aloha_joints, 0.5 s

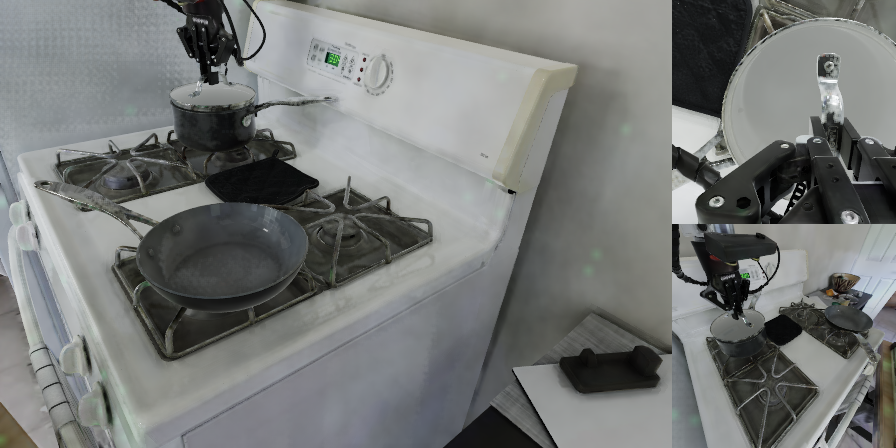R joints 10 31 19 -82 -10 112 23, 643 288 167, -1 0 -100, -10 99 0, 16. Camera 68 -462 412, 68 50 -53, 62 -79 5
[0.168, 0.540, 0.327, -1.427, -0.183, 1.954, 0.409, 0.18]

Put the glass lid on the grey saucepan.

[0.179, 0.544, 0.319, -1.426, -0.186, 1.960, 0.423, 0.00]
